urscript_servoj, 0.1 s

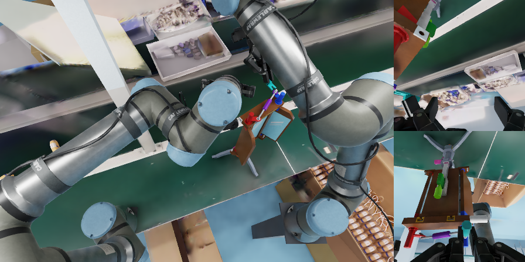R joints -50 -115 -39 -158 99 6, 391 -182 465, -59 -31 -74, 49 -87 -2, 13. L joints -138 -81 -99 -49 114 153, 355 -52 475, 69 -17 -70, 21 98 -2, 88. Camera -80 39 1008, 46 1 -89, -1 -100 -2
servoj([-0.8798, -2.0096, -0.6843, -2.7601, 1.7272, 0.1121]) # right
rq_move(217) # right
servoj([-2.4162, -1.4184, -1.7232, -0.8467, 1.9871, 2.6652]) # left
rq_move(0) # left

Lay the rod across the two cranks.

servoj([-0.8852, -2.0028, -0.7000, -2.7544, 1.7375, 0.1088]) # right
rq_move(254) # right
